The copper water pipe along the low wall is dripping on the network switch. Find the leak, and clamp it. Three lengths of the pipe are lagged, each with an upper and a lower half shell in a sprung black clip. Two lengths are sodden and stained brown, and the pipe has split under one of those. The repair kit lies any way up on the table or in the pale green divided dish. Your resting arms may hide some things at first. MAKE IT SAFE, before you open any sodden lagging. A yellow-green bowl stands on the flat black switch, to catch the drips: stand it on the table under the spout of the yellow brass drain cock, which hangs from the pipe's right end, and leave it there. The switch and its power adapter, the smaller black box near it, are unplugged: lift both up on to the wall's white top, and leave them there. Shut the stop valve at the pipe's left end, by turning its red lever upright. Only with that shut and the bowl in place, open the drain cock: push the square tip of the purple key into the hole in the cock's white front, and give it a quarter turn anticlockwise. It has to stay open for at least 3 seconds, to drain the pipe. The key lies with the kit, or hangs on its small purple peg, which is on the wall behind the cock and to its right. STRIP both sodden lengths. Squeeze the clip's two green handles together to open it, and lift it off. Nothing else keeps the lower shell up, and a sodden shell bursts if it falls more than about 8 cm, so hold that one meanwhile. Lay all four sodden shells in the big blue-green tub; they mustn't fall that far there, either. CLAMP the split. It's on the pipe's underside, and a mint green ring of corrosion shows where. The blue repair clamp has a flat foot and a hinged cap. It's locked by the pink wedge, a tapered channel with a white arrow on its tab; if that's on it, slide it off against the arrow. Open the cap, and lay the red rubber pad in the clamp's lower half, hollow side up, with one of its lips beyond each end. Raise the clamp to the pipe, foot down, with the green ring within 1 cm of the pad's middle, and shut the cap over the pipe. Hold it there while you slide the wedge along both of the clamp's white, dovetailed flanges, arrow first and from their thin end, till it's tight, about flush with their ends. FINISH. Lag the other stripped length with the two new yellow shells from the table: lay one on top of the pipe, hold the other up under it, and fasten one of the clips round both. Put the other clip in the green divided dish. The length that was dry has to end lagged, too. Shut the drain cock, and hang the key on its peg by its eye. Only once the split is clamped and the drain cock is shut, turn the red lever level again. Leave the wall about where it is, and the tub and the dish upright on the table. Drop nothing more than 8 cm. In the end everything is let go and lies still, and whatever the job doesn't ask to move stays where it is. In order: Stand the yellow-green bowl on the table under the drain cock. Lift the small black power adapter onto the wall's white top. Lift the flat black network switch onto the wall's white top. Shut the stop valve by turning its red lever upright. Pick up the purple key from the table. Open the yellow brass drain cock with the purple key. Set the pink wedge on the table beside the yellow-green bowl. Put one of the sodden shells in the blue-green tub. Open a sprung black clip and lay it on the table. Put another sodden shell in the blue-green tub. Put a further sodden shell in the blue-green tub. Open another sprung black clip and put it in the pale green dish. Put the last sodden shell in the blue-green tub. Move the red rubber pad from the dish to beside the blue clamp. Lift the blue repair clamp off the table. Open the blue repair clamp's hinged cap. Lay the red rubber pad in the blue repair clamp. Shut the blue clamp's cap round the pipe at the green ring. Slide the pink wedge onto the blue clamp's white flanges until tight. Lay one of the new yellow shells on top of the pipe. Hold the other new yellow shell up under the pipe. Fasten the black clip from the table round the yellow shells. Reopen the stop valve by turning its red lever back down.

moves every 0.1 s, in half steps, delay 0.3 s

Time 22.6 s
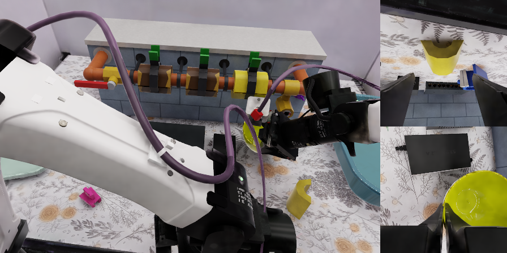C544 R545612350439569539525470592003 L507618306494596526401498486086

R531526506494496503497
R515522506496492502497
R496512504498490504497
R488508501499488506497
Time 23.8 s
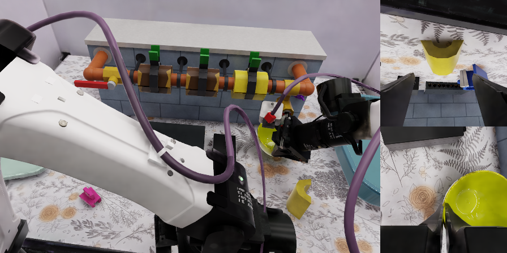C544 R555618354442571541529471591003 L507618306494596526401498486086

R499506490
R499506492
R499506492
R499506492
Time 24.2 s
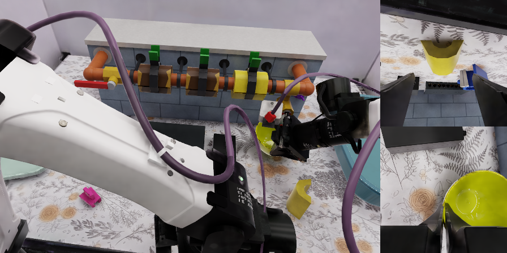C544 R554618354440570540528472592003 L507618306494596526401498486086

R501506492
R501506492
R501506492
R501506492496500500522 L481488512
R501506492496500500522 L463476524
R501504494496500500520 L430454538
L411426552
R501492508 L392408559
R501492510506500499500 L382406558
R501492510506500499500 L379418554
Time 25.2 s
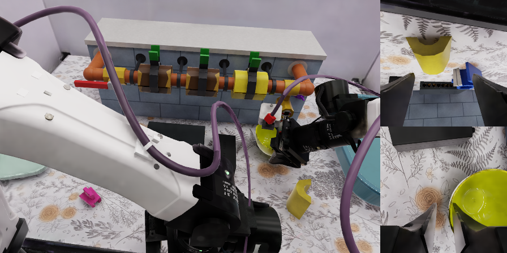C544 R554619352440571536528476593024 L502618307492596526401496486086

R501492510506500499500 L381426550499504508500
R506466495 L404444537499506510500
R512438483 L422458525499508510500
R504442467506514503500 L451478508499508510500
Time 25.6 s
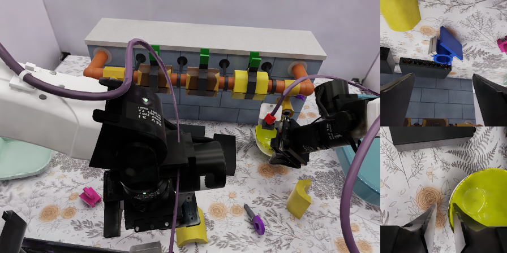C544 R554619352440572536528477593024 L485602318498597526401502483086

R491456457507528507500 L468490502499506508500
R467484459508550519500 L482494500499504506500
R451510461509568527500 L486496500
R444502482518584534500 L488496501
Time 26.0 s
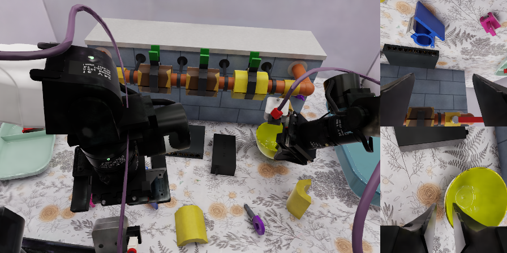C544 R555612350440569541531473591024 L476596322496597526401500485086

R447478508531598541500 L488496501
R455460525538604546540 L490496501
R463456530540608550540 L492496501
R462446535538612554540 L496498500
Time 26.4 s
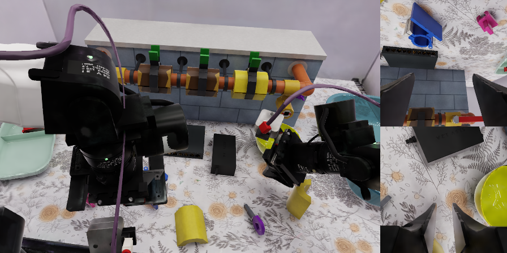C544 R545615339445564554552475582024 L475596322495597525401498487086

R458440537537616558518
R465458528528618551514
R472468523524618548500
R485478526521606542500
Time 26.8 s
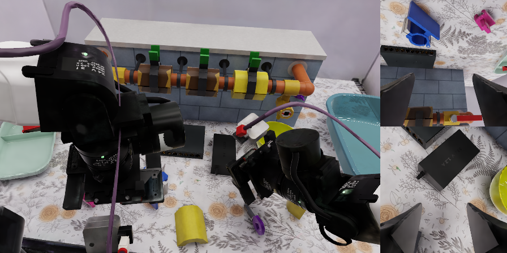C544 R533614337461549578581477554072 L474596322495597525401498487086

R504500520516590530500
R528516529512566519500
R530522537512544513500
R528508531511528509500
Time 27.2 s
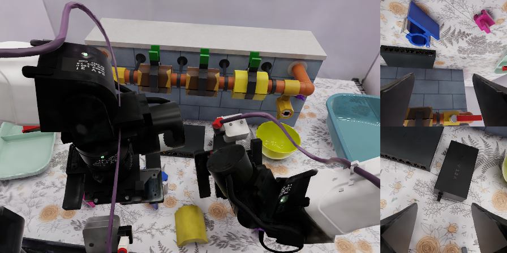C544 R523613339487541590598490519081 L474596322494597525401498487086

R519492526513520507500
R512480517515516506500
R508478513515512504500
R509480511512512503500
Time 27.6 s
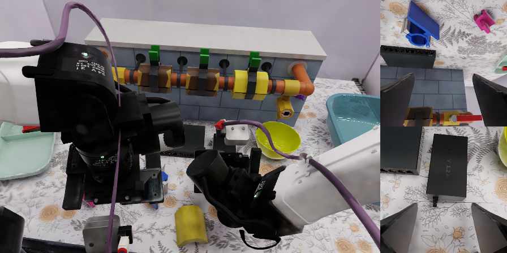C544 R524619342505542591600496497081 L474596322494597525401498487086

R511482511512512501500
R511484509510512499500
R511488507508510499500
R506492503506506499500
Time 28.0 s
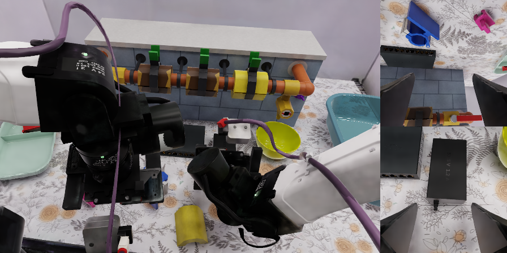C544 R524618343505540592600499495081 L474596322494597525401498487086

R502494504
hold
hold
hold
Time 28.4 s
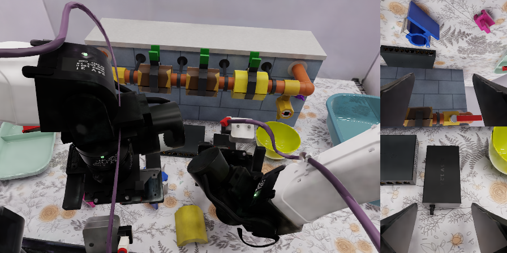C544 R526617344509537593600499490081 L474596322494597525401498487086

hold
R495512507
R494524517
R495534525
R497534530
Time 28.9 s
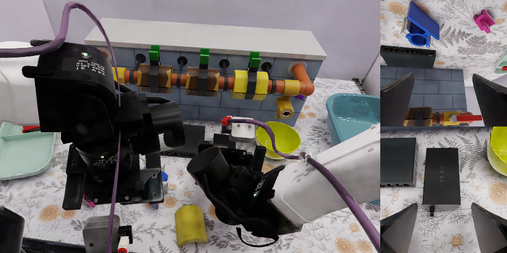C544 R526616344510535593599500489081 L474596322494597525401498487086

R495526531
R489522529498494504500
R486512520498492504500
R487506512498492504500
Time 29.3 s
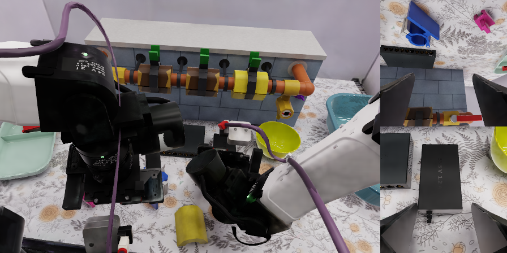C544 R527622347513535593599498487081 L474596322494597525401498487086

R488502503498492502500
R490502501498492502500
R492504499498494500500
R494506499496494500500
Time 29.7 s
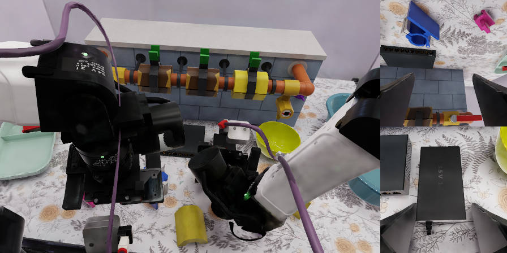C544 R527624350513535593599499487081 L474596322494597525401498487086

R496506498496494498500
R498506498
R502504498
hold
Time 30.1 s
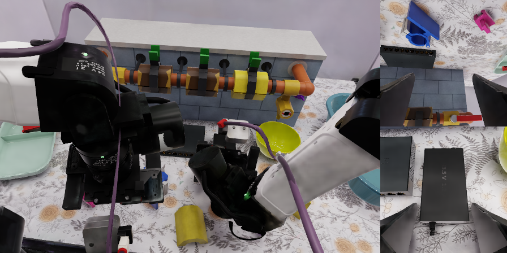C544 R526623350511535593599500489081 L474596322494597525401498487086

R504502500
R504502500
R504500500
R504500498
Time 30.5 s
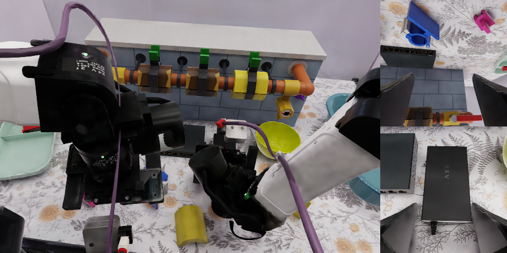C544 R525624350509536593600499491081 L474596322494597525401498487086

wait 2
R504502498
hold
R504500498500502500460
R504500498500502500460
R504502498500502500460
R502500498500500500460
R502502498500500500460
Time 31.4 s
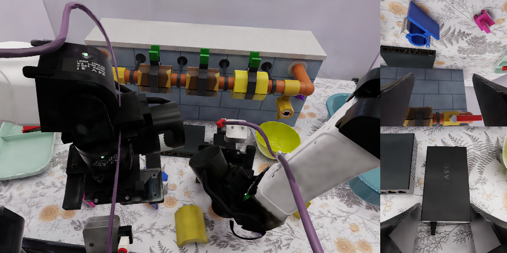C544 R525624350509536593600499491064 L474596322494597525401498487086

R502502498500500500460
hold
hold
hold
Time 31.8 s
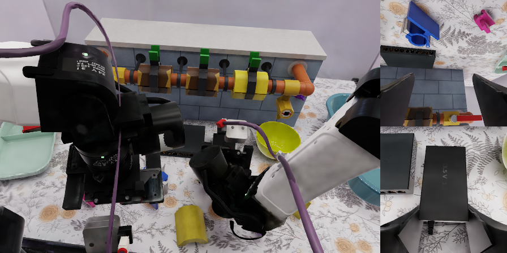C544 R525624350509536593600499490058 L474596322494597525401498487086

hold
R504470500
R504438498
R503408490
R498384486505496506490
R516380462505490507490
R537386437505486506490
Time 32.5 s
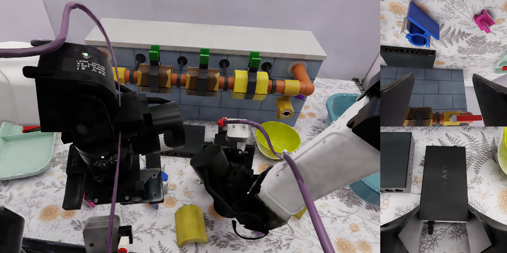C544 R527622349510537592600497491059 L474596322494597525401498487086

R553378419508484503490
R561372418510484501490
R551348436515482504490
R546330448517482504490
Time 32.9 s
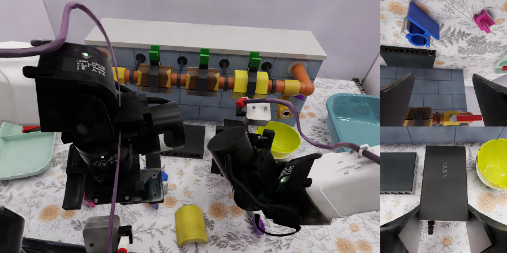C544 R531604343505535594600502494059 L474596322494597525401498487086

R554330480516482498490
R555324506515482494490
R547338557515478490490
R541356596513476486490
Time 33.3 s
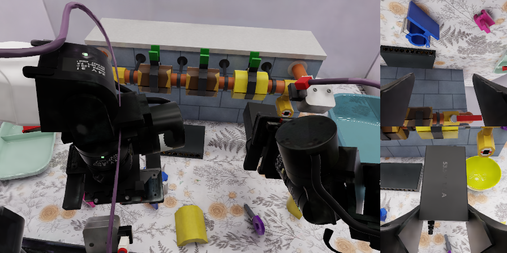C544 R540582333495527596599510503058 L474596322494597525401498487086

R517386631508472483490
R491410650504464483490
R469430665501460488490
R460428674505462493490
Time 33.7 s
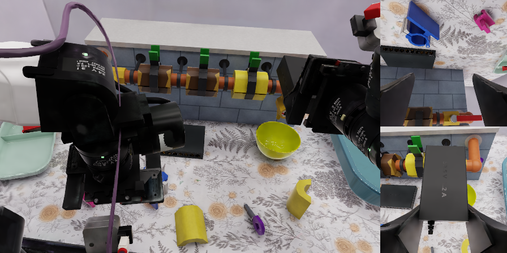C544 R553562341497523597600507501058 L474596322494597525401498487086

R460428676508468499490
R466426675510476503490
R468436679513484505490
R500500500500500500490
